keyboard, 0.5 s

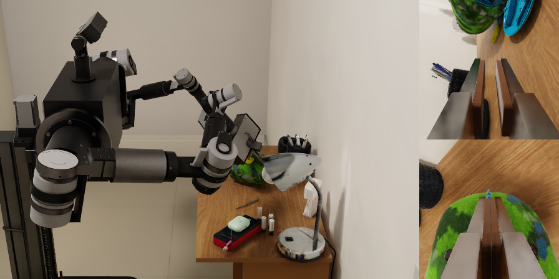R 171 984 1879, 60 77 21, -41 52 -75, 0. L 63 1009 2180, 42 22 -88, -32 94 8, 7. Camera 1083, 0 43 90, 100 0 0

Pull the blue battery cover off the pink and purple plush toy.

R> x1 L> d13 r9 s34 i25 e10 j7 z37
